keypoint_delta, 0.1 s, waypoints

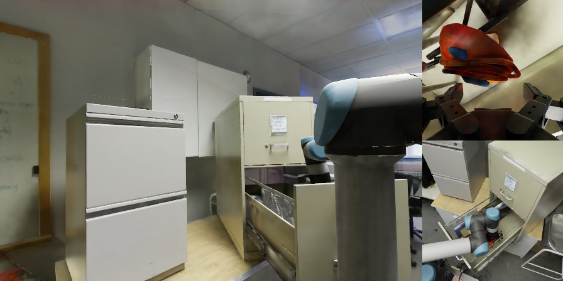R 449 271 801, 16 98 -11, 47 2 88, 85. Camera 539, 0 -3 100, 100 2 0

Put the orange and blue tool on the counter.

R515542480463500509484505506
